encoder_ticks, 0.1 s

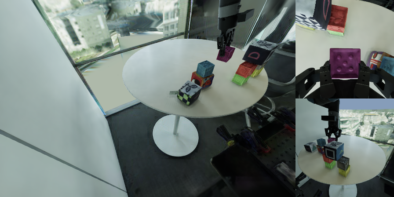R joints -196 -75 97 -99 -98 147, 528 -49 154, -24 -7 -97, -31 95 0, 46. Camera 151 532 460, 65 -23 -72, -42 -90 -10
-185,1194,3147,916,935,3718,46

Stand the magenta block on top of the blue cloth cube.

-186,1154,3050,1049,935,3717,6
